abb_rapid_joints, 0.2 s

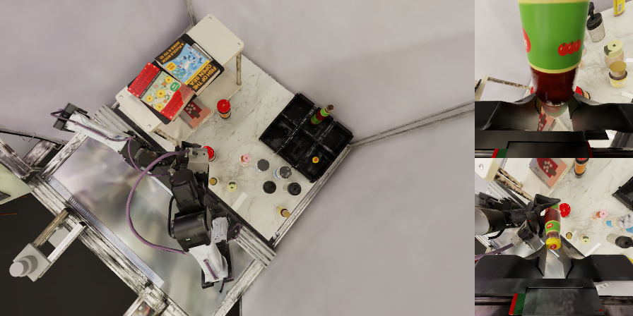R joints 54 75 116 -92 -1 20, 119 -111 367, 36 53 -77, 63 -75 -22, 32. L joints -77 70 47 9 -31 35, 185 -36 246, 68 -70 -21, -63 -42 -65, 48. Camera 200 -243 1024, 9 9 -99, 64 -77 -1
T_ROB_R: MoveAbsJ [54.0,74.7,116.1,-91.7,-0.8,20.0], vmax, fine, tool0;
T_ROB_R: g_MoveTo 32.0;
T_ROB_L: MoveAbsJ [-77.4,69.7,46.9,9.4,-31.1,35.1], vmax, fine, tool0;
T_ROB_L: g_MoveTo 48.2;

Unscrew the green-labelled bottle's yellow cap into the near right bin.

T_ROB_R: MoveAbsJ [60.6,75.2,116.9,-91.9,3.6,-3.2], vmax, fine, tool0;
T_ROB_R: g_MoveTo 17.4;
T_ROB_L: MoveAbsJ [-77.4,69.8,46.9,9.6,-30.5,35.2], vmax, fine, tool0;
T_ROB_L: g_MoveTo 32.3;
